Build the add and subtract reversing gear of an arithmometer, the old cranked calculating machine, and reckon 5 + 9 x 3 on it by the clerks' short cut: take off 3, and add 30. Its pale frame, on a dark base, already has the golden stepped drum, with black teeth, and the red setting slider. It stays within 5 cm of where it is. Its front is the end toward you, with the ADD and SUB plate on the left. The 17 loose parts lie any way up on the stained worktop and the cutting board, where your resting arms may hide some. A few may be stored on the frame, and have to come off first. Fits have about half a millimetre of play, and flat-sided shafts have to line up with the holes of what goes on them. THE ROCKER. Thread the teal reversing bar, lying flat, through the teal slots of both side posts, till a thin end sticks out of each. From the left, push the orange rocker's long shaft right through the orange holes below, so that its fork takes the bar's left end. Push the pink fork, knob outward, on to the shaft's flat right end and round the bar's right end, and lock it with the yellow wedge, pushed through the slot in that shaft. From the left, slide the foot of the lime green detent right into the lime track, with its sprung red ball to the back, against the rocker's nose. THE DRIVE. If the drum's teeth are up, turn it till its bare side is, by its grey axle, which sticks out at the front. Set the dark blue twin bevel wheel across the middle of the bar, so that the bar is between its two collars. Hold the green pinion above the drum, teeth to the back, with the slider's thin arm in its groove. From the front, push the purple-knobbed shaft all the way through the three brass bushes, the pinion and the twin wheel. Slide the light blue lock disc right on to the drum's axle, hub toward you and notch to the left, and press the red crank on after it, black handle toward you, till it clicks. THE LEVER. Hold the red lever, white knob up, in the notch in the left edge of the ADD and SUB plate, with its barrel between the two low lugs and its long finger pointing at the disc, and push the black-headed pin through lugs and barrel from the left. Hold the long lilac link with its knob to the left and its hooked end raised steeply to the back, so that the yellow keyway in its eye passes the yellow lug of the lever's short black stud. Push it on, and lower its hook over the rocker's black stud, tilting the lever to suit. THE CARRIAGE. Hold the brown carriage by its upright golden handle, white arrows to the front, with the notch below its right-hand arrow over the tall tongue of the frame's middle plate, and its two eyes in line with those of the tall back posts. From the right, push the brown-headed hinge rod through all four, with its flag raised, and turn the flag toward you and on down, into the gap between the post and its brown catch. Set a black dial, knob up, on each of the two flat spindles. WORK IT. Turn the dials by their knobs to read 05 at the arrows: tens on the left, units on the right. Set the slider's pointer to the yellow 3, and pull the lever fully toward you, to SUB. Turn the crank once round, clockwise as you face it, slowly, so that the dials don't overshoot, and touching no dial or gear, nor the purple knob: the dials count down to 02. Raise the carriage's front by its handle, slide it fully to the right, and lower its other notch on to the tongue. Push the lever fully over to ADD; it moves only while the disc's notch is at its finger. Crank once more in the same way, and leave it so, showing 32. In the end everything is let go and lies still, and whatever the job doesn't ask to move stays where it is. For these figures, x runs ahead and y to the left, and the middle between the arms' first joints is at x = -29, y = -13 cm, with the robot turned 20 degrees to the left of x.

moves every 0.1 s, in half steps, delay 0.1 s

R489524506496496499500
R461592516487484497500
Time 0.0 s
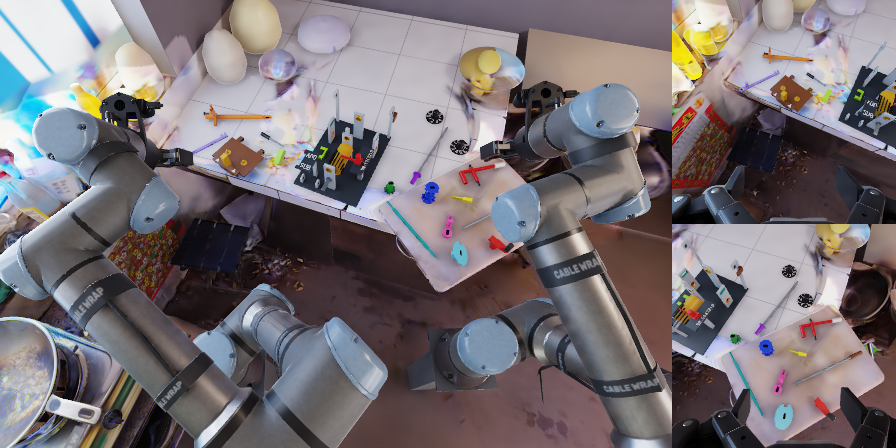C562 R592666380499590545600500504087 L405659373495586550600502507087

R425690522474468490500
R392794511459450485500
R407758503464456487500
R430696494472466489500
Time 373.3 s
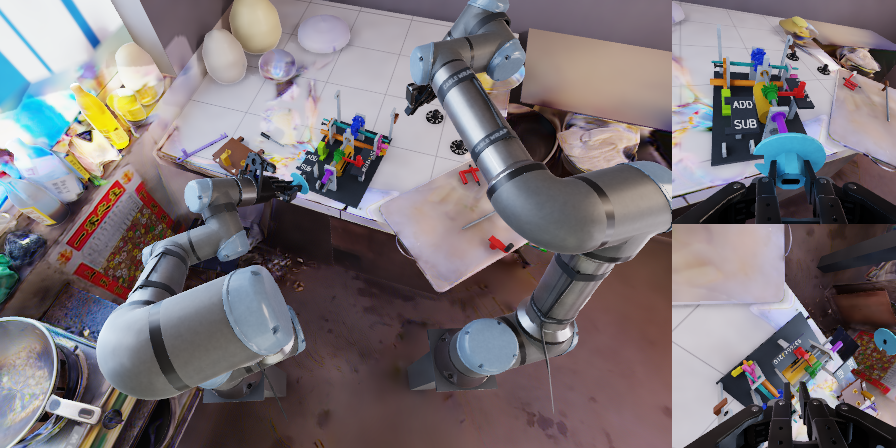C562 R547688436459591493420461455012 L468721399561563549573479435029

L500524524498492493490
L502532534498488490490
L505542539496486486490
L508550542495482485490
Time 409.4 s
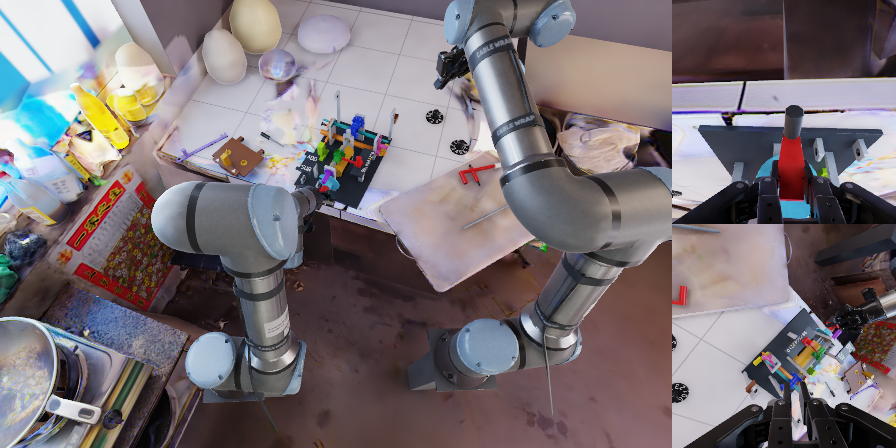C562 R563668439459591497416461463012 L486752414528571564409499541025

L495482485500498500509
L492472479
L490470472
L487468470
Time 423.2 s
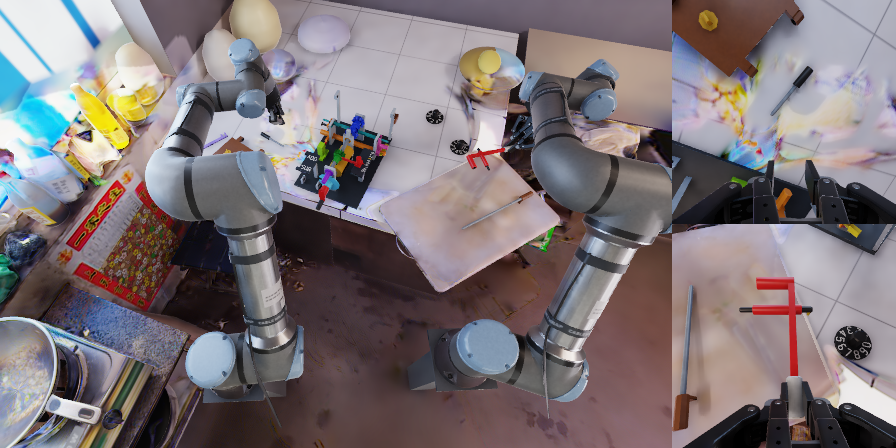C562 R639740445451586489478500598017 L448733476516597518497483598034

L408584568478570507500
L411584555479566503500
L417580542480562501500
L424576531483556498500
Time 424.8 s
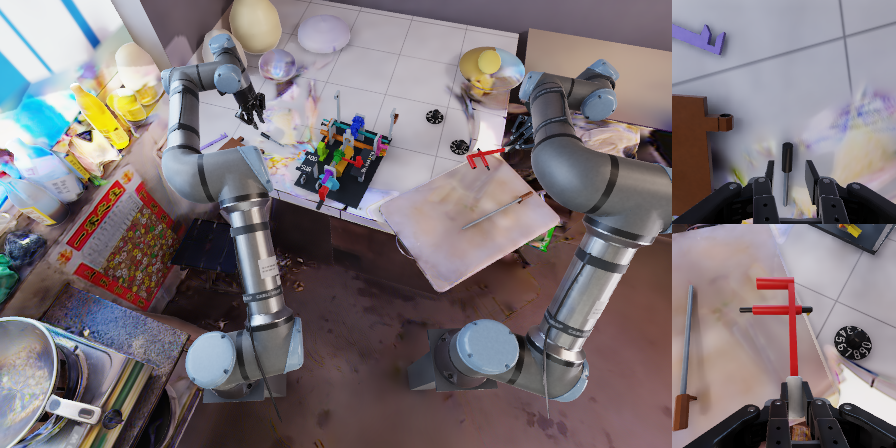C562 R639740445451586489478500598017 L424754489517598488556500583034

hold
hold
hold
hold
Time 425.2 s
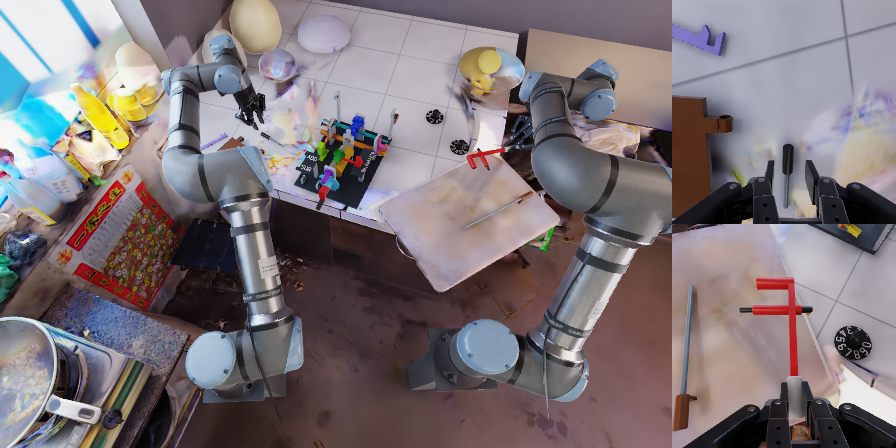C562 R639740445451586489478500598017 L424755489517598488556500583034

hold
hold
L499494501
L499494501
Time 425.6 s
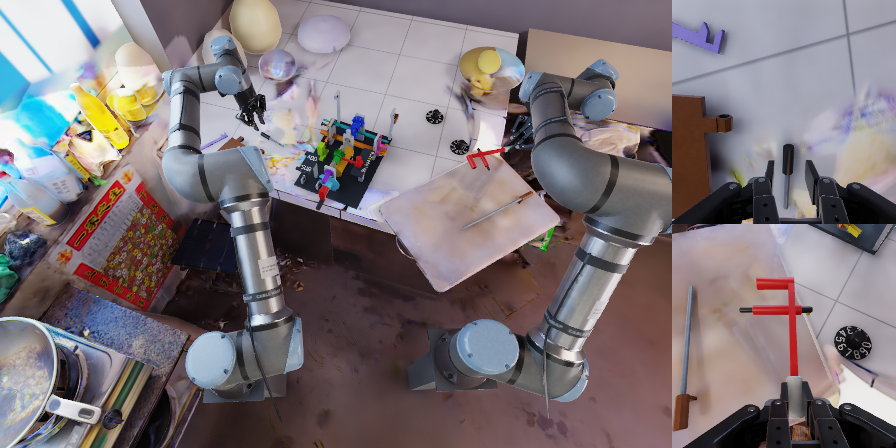C562 R639740445451586489478500598017 L424755489517598488556500583034

L499494501
L501506501
L503520500
L505532497
L505532497
L507536495
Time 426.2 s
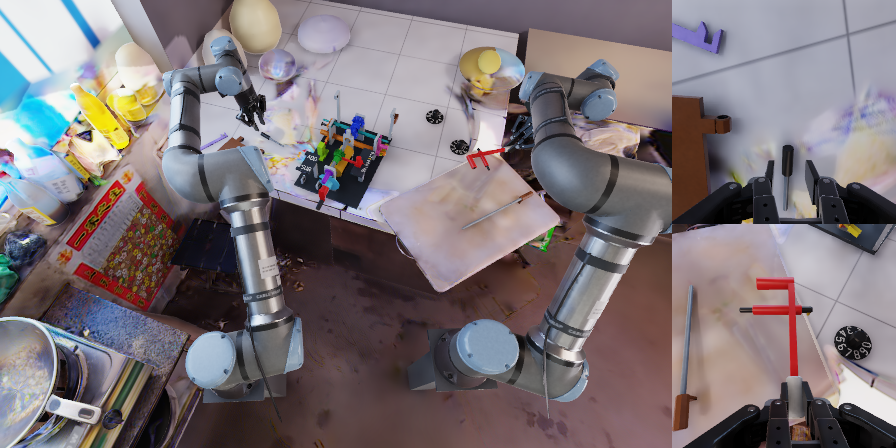C562 R639740445451586489478500598017 L424756489517598488556500583034

L507538495
L507534495
L507536495
L507536495
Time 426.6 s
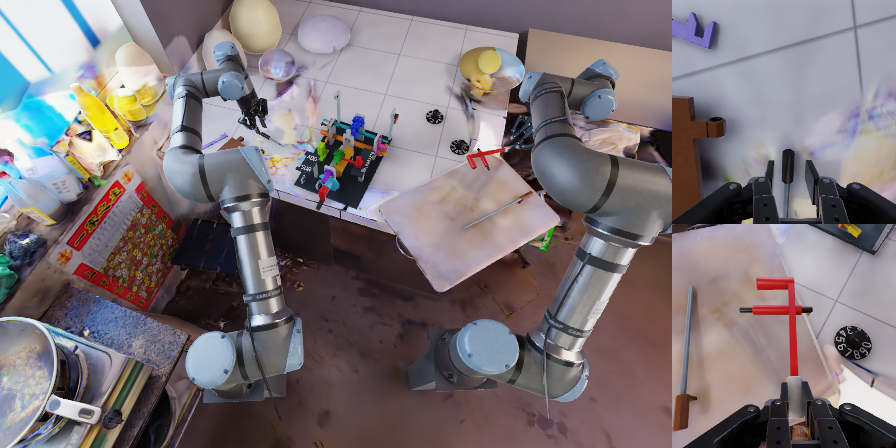C562 R639740445451586489478500598017 L425760488517598488556500583034

L504528496
L504524496
L503520497
L503518497
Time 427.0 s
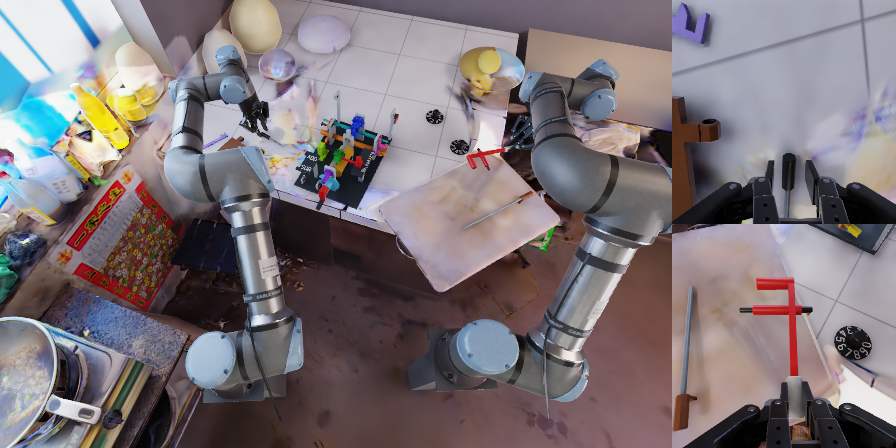C562 R639740445451586489478500598017 L426763488517598489556500583034

L503516497
L503514497
L503512497
L501510499499500499467
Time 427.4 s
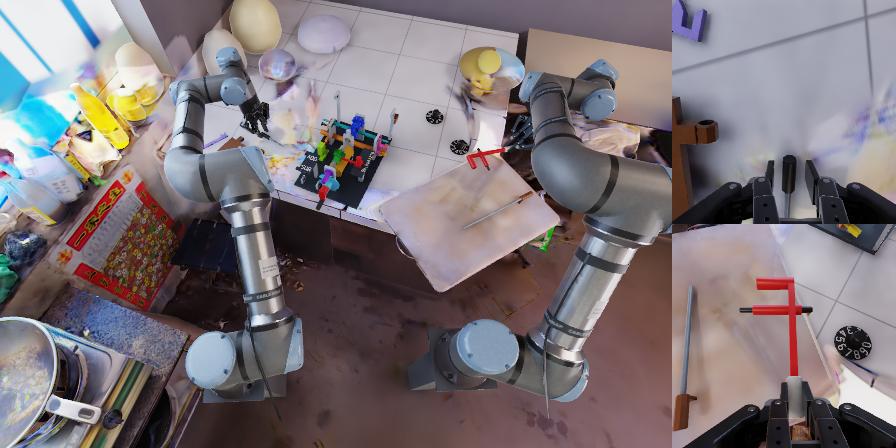C562 R639740445451586489478500598017 L426764488517598489556500583034

L501508499499500499467
L501508499499500499467
L501508499
L500506500500500500481
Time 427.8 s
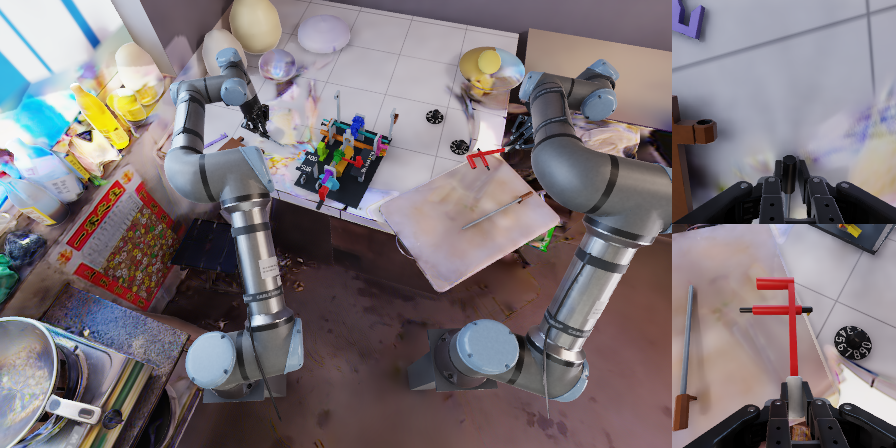C562 R639740445451586489478500598017 L426765487517598488556500583016

L500504500500500500487
L500504500500500500487
L500504500500500500487
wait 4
L499490499
L499478499
L499472499
L499462499
L499452501
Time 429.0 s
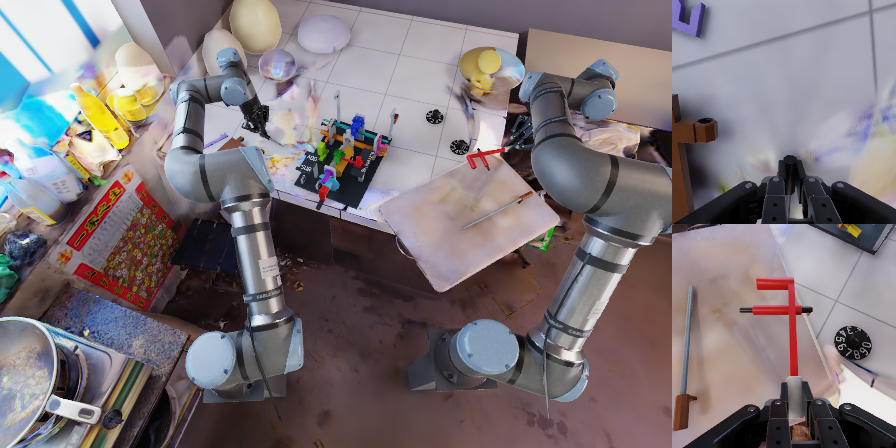C562 R639740445451586489478500598017 L426765487517598488556500583013

L497452503
L497462503
L497470503
L499480501
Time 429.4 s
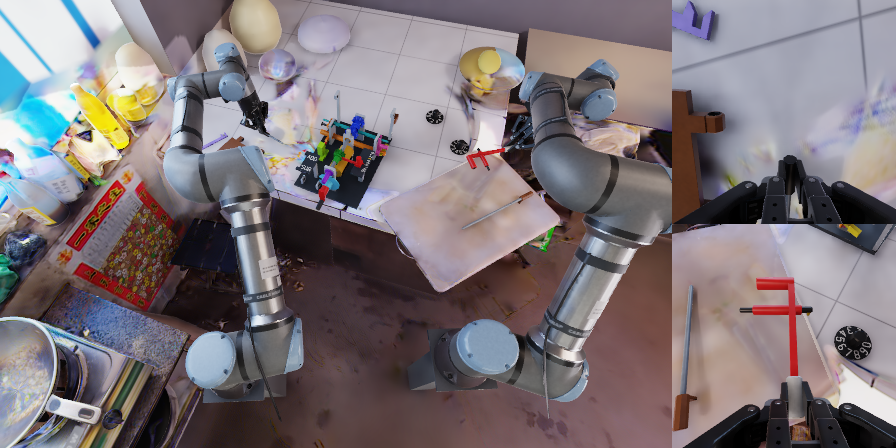C562 R639740445451586489478500598017 L426760487517598488556500583013

L499484501
L499488501
L499490501
L499492501
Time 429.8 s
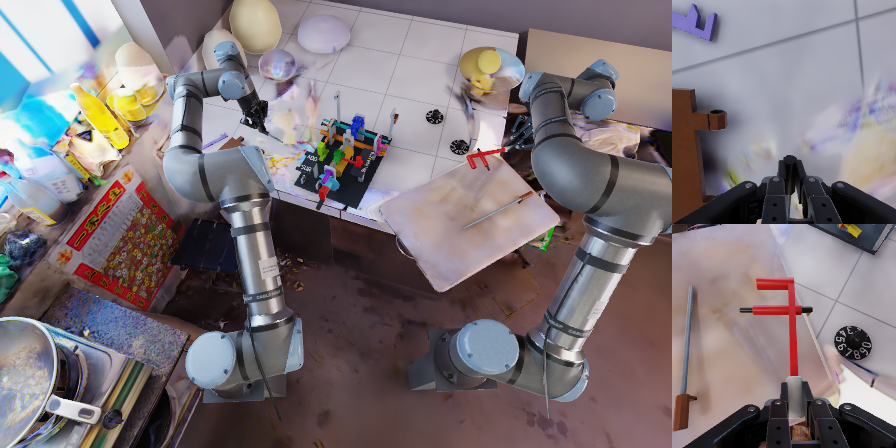C562 R639740445451586489478500598017 L426759487517598488556500583013

L499494501
L499496501
hold
hold
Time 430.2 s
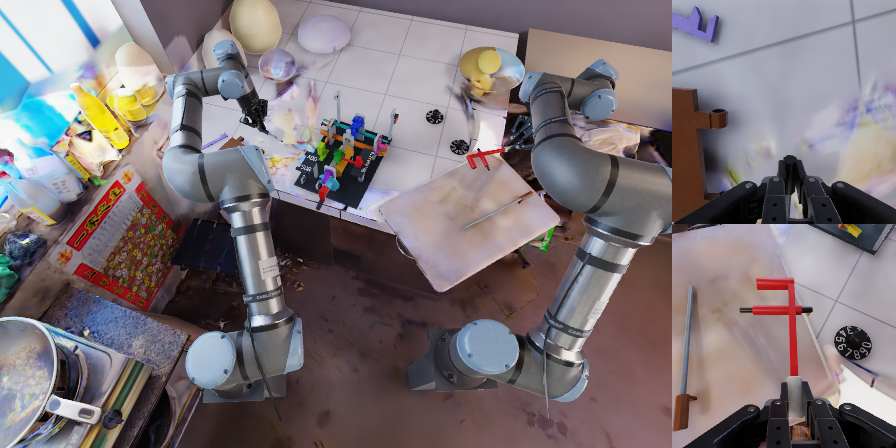C562 R639740445451586489478500598017 L426758487517598488556500583013

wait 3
L504488501
L514448502504502501490
L533384502513504503490
L555306498523506504490
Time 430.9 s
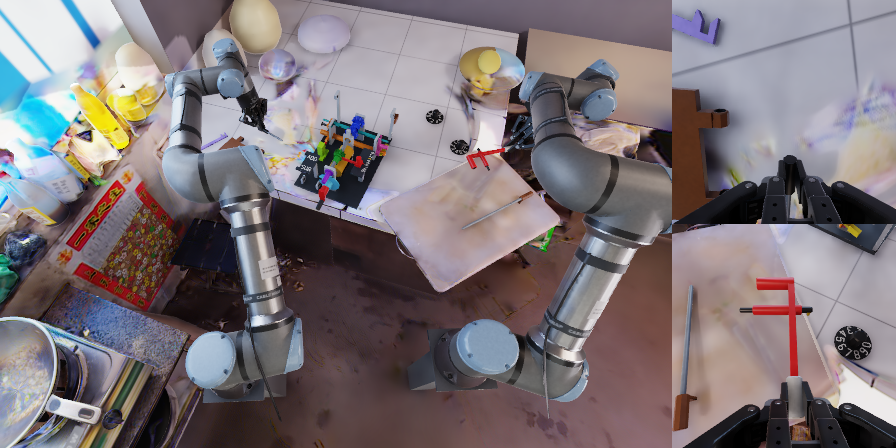C562 R639740445451586489478500598017 L426756488517598489556500583013

L579226487532510507490
L567268485526508504490
L583218467533510505490
L565290469523508504490
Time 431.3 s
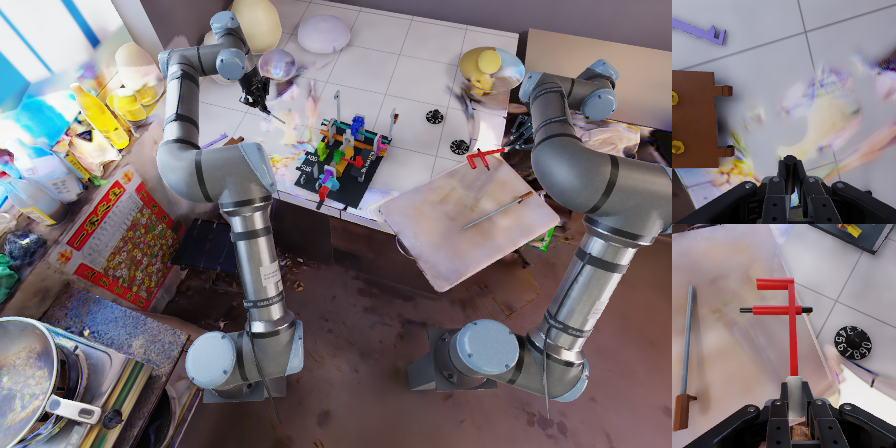C562 R639740445451586489478500598017 L434729487515599499559492580013

L584232444530510505490
L567292452524508503490
L587226420533510505490
L568288432526508504490
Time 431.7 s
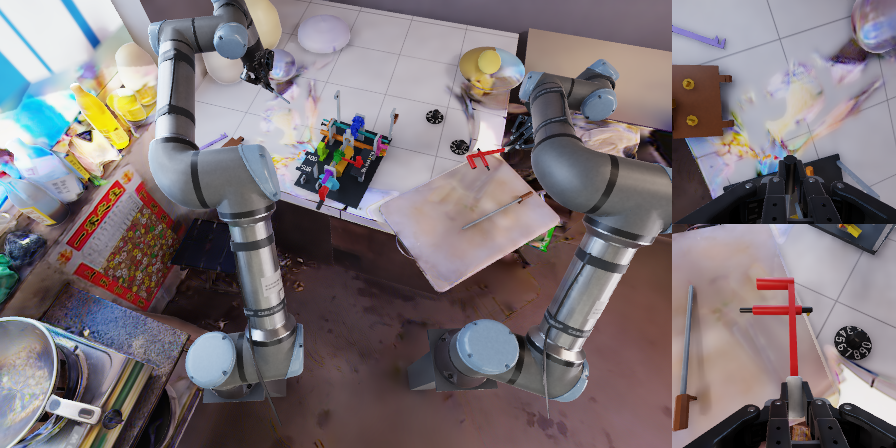C562 R639740445451586489478500598017 L442700483513599510562484577013

L590224393534510504490
L571288411527508503490
L588232367534510504490
L569294392527508503490
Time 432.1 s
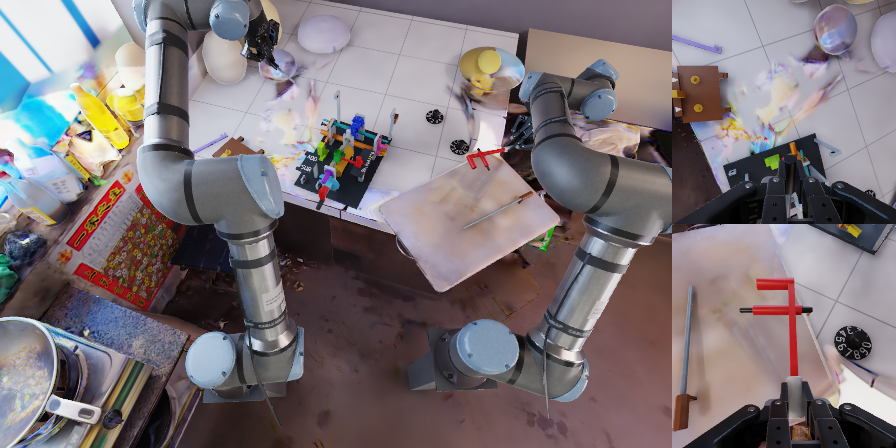C562 R639740445451586489478500598017 L451670472512597522565476572013

L583246346534510501490
L563308377526508501490
L575268331534510501490
L557326366526508501490
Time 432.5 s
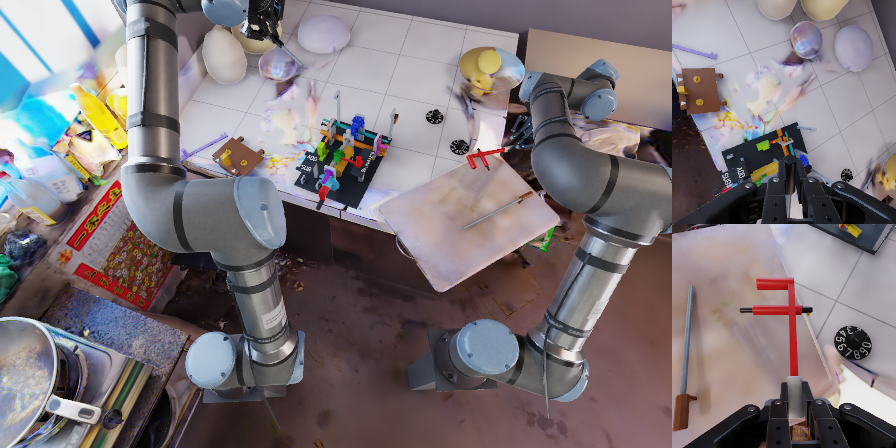C562 R639740445451586489478500598017 L460642457512593534568468565013

L566294323531510501490
L550346362524508500490
L555324327530510500490
L555320305531510498490
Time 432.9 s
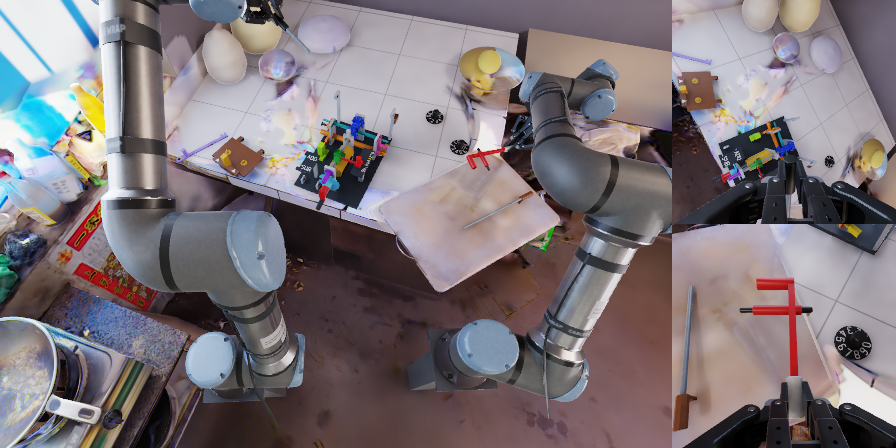C562 R639740445451586489478500598017 L467619439513589545571460558013

L543358340524508500490
L541362333525508498490
L534384351521508500490
L524410377517506499490
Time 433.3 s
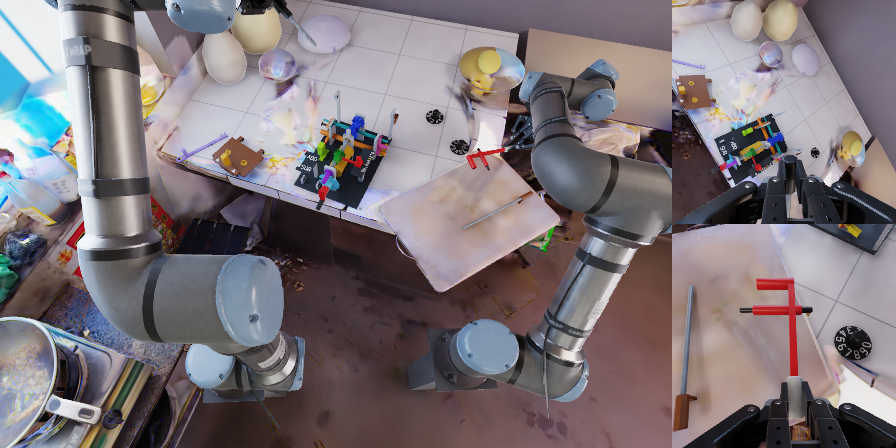C562 R639740445451586489478500598017 L473600418515583554573454551013

L516438413511504499490
L510466447507502498490
L507484471
L506494487
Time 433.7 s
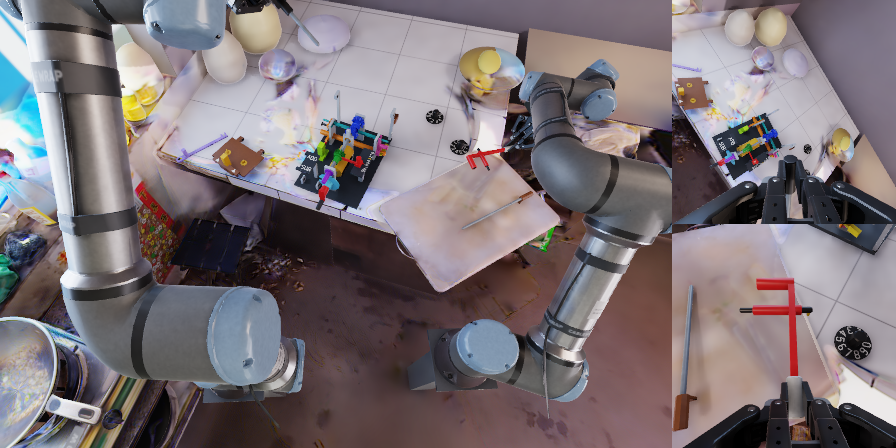C562 R639740445451586489478500598017 L475591406516579559573451547013

L504500496
hold
hold
R496498502500500497490
